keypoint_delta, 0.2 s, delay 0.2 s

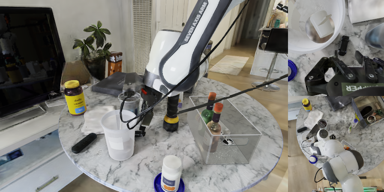R -8 382 519, -26 97 1, -2 -1 100, 54. Camera 444, 0 45 89, 100 0 0

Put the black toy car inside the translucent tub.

R494504498500499502500501493
